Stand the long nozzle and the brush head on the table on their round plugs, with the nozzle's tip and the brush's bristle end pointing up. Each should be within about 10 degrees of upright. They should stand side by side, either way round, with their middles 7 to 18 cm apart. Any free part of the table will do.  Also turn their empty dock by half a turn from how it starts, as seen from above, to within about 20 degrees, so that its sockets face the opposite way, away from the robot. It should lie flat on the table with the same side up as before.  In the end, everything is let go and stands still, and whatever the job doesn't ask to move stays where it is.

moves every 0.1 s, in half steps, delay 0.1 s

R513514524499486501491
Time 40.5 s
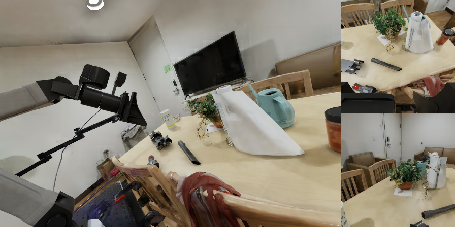C512 R463521364562567541555501417073

R525528549497474503491
R529534556497470503500
R533548567496464504505
R530552570496458504500
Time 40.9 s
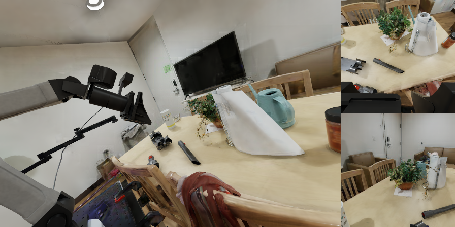C512 R466524369557568546562501421065

R528544569497458503500
R527548573500456503500
R526550574500456503500
R524550573501458501500
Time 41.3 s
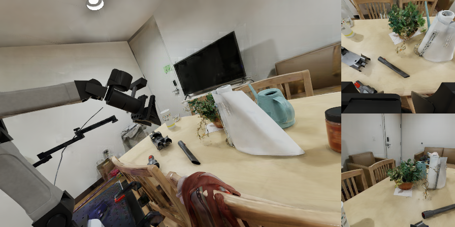C512 R471531378547570554574502433065

R524558573500456503500
R521562576502454504500
R520560572502456504500
R517564575503454503500
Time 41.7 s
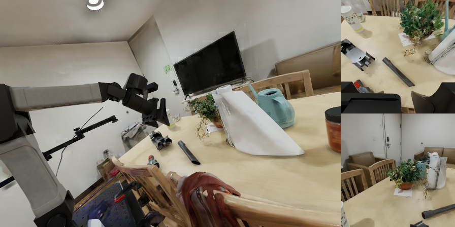C512 R477538388535570562585504447065

R513568573503454503500
R511564569503456503500
R511570569503454503500
R509574569504454501500
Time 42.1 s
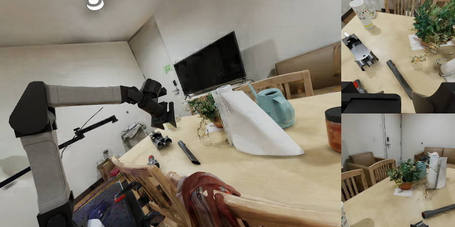C512 R481546397522570568593506464065

R506570564503456500500
R500576561504456501500
R500580564504454501500
R497576555504458501500
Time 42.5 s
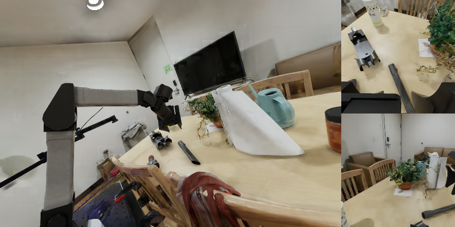C512 R484555407509568573598506482065

R491584555504456501500
R484588551504456501500
R483588550504458501500
R477586539502464504500
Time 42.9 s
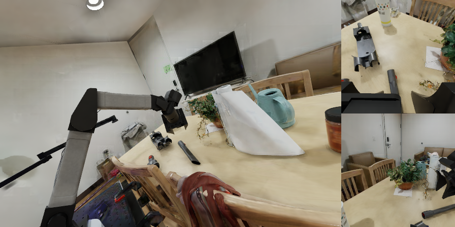C512 R488563416498564577600502501065

R472580529500470506500
R471572522500476506500
R471564516499480507500
R473560513499482507500
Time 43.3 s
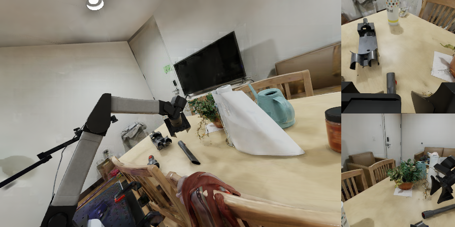C512 R488571421490562578599500513065

R476556513499484507500
R476554510499486507500
R475554509497488509500
R475554509496488507500
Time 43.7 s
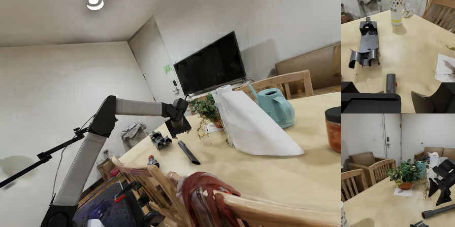C512 R487573423487560578598499518065

R476554510496488507500
R477548506496490507500
R476546502495492509500
R476542496495492509500
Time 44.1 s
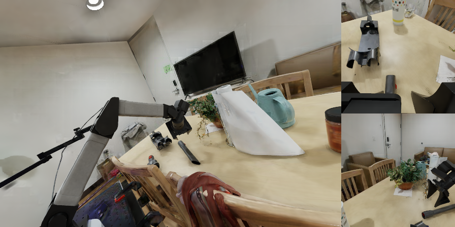C512 R487575425485560579598498520065

R476542496495494509500
R476542496495494509500
R476544496493494510500
R476540496493494510500
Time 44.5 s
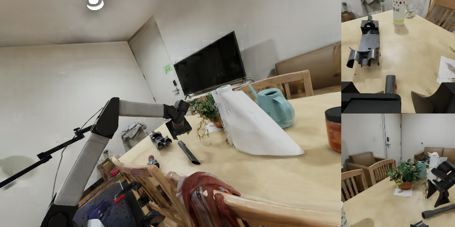C512 R487576425484560579598498521065

R480530495495496509500
R487510496497498506500
R497496497
R500494497
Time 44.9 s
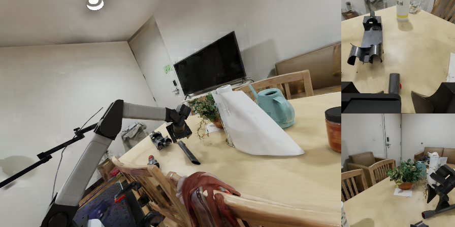C512 R484581425480561577597502524065

R500494497
R501494499
R501494499
R501494499
R501494499
R501494499
R501494499
R501494499
R501494499
R501494499
R501494499
R501496499
R501496499
R501496499
R492508509
R483522517
R483534520
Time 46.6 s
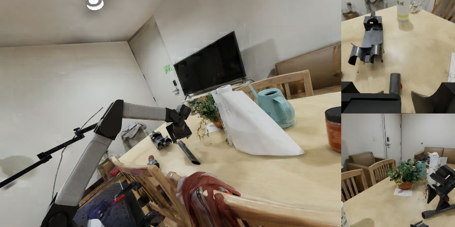C512 R484582424479561576597503524065

R489536529
R498534531503502494500
R505530524503504494500
R506540514501504496500
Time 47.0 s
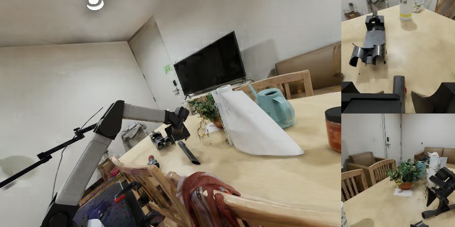C512 R481584427478560577597503525065

R504548510
R504552510
R503554511
R502562510
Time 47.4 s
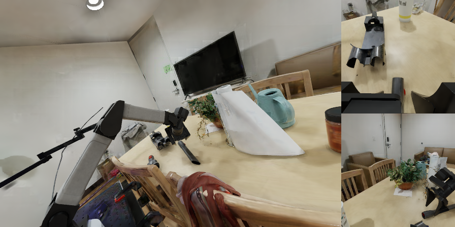C512 R481584428479559578597501525065

R499568510494504500500
R496568507493504502500
R496564504493504502500
R499556504494504503500
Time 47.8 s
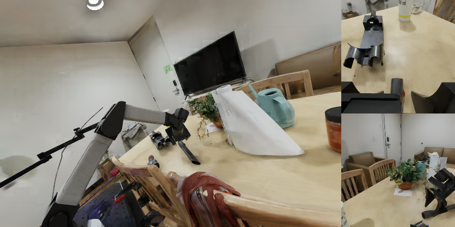C512 R481586429480559578597501525065

R500552503496504502500
R500552503496504502500
R501552501496504502500
R499548501494502503500
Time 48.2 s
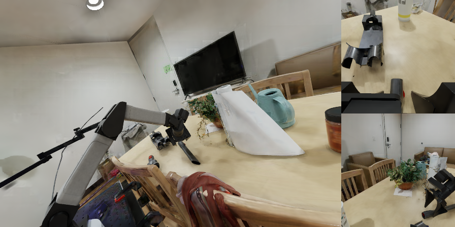C512 R481587429480559578597501524065

R497532500
R500510503
R503494506
R503494506
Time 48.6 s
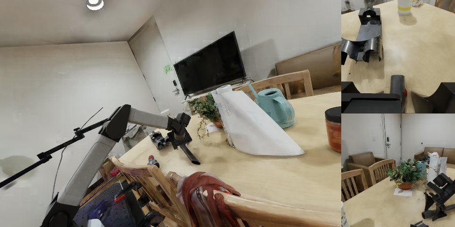C512 R481593429480561577597503523064

R502494504500500497460
R503494503500500497460
R502494504501500499460
R501496501501500499470
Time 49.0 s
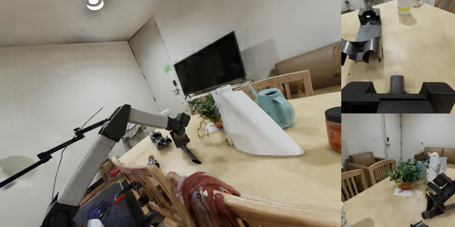C512 R481593429480561577597503523031

R501496501501500499471
R501496501501500499471
R503496500
R514470488493502493490
R526444478486504486490
R540436458473508477490
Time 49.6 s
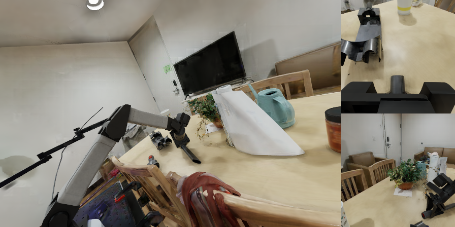C512 R481593429481562576597503523031

R552426439464508468490
R556422427458506463490
R558416422457502461490
R556414415457498461490
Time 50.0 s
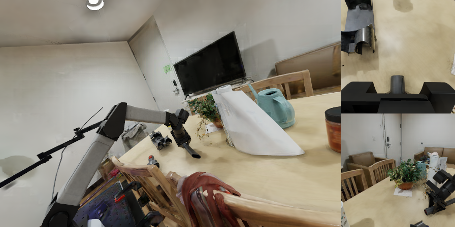C512 R486591422492576565598495519031

R552416411454496461490
R548418407453494463490
R545420407451492464490
R545422404451490467490
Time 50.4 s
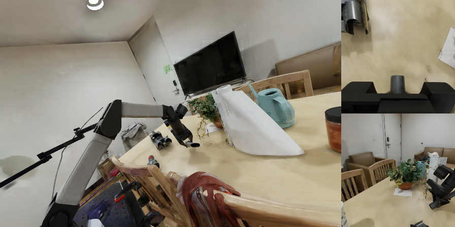C512 R493586412504589546596484522031

R543422406451490467490
R545422404450488469490
R545424404450486471490
R546426406450486471490
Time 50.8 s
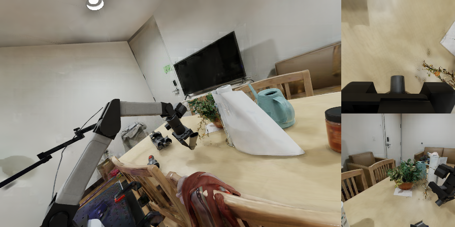C512 R497584400515596524592478531031

R546432403449486473490
R546440397447488477490
R546444394444490480490
R546450392444490483490
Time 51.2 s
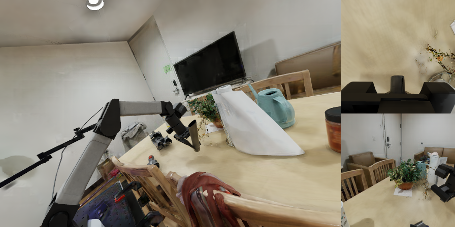C512 R503581390526597502587476543031

R546458392442492486490
R543468392439492489490
R539478393438492493490
R533486396438492496490
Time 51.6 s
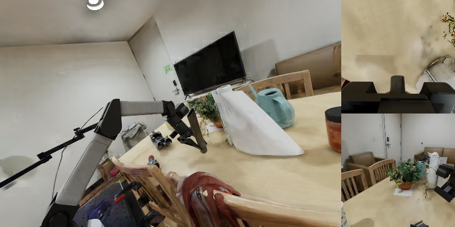C512 R509576378536591480583479551031

R528490405441492498490
R522486419450494500490
R517496436462494502490
R510506449470496505490
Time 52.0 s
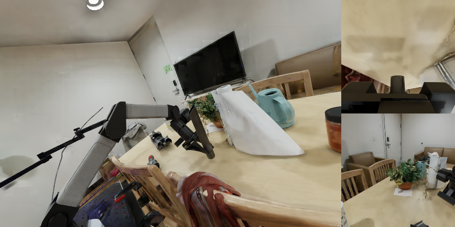C512 R513576367541582459581488557031

R508514457477498506490
R503522462482498507490
R503522465485498507490
R505520466486498506490
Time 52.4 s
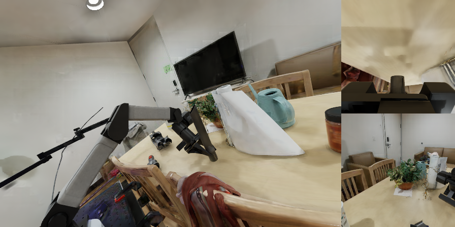C512 R514578365541579454580492559031

R508520469487500505490
R508522469487500505490
R508518472490500504490
R508510474492500503490
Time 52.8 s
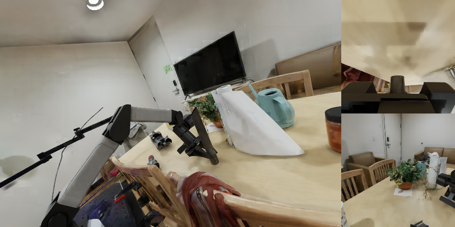C512 R514581363540577451580495560031

R508504477494500503490
R508504477494500503490
R507504479494500503490
R505504477494500503490
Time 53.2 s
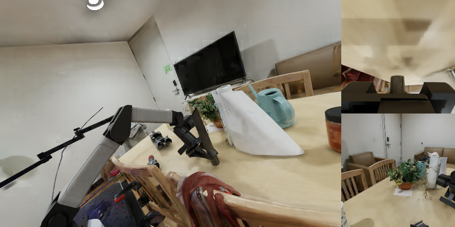C512 R514581363541577451580496560031

R505504480496500504490
R503504486
R501500496
hold
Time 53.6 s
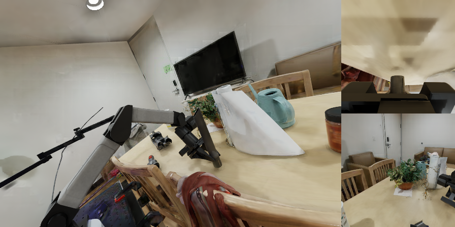C512 R515581360540576449580498559031

R496500504
R496500504
R497500503
R497500503
R497500503
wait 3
R499506499
R497512500
R499516499
R499522499
R500526500
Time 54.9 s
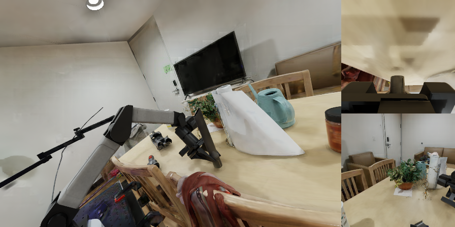C512 R515582360539576449580499560031

R500526503
R503524503
R504522504
R504520504
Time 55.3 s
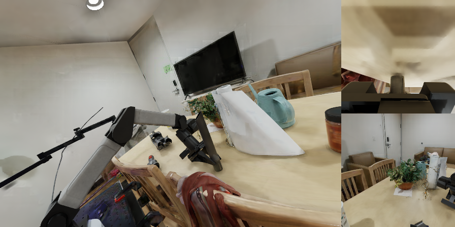C512 R514586359538576448580500560031

R504522504
R504526504
R503528503
R500500500500500500490
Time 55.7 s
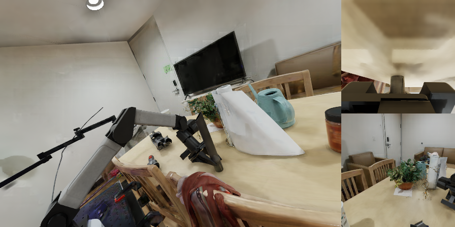C512 R515586359539576448580499560031

R500500500
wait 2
R499502501500500500535
R499502501500500500535
R500502500500500500533
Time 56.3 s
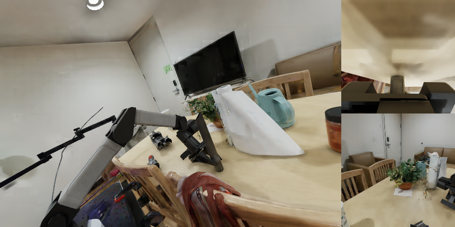C512 R515586359539576448580499560042

R500500500500500500512
hold
hold
hold
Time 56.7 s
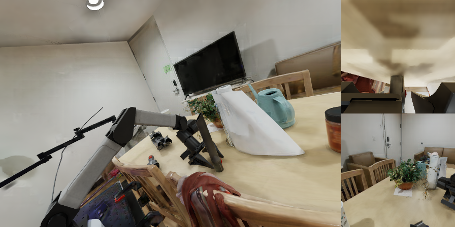C512 R515586359539576448580499560064

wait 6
R483488520503500500500
R467474540
R450460560507502501500
R456458558507502501500
R453456563520506500500
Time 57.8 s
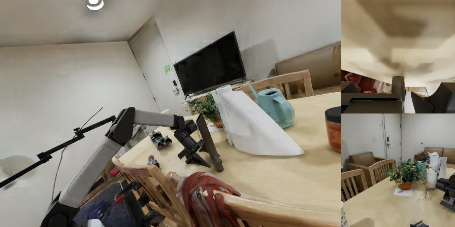C512 R511585364539576448579501561064

R447462558531512499500
R440462559537514502500
R434452566545516502500
R428442575551516502500
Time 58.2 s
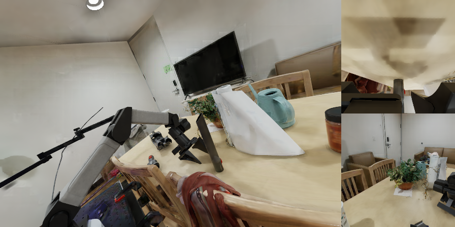C512 R504584372537580453581497559064

R436442566548514502500
R436446566551514502500
R434450566552516503500
R442456558547514503500
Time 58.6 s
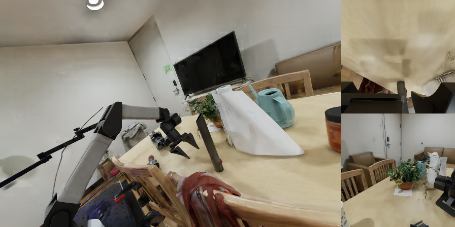C512 R494580380532588466584490554064

R443452571554514502500
R442448578559514502500
R452448570552512500500
R449442576557512502500
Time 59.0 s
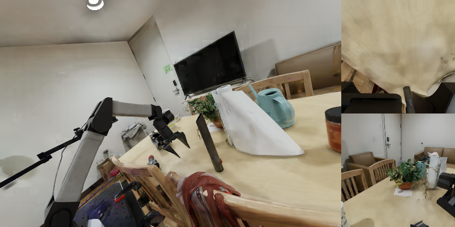C512 R484577386526594480587486548064

R444442582561512503500
R452448568552510503500
R446444573557510504500
R441442579561510506500
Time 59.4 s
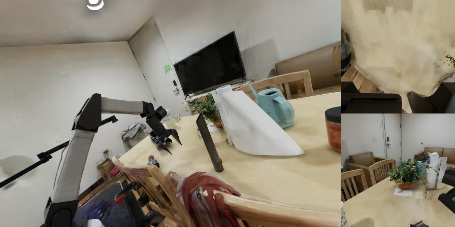C512 R476573392523597497589481541064

R452450565551510505500
R448448569557508507500
R444448576561508509500
R429454574564508517500
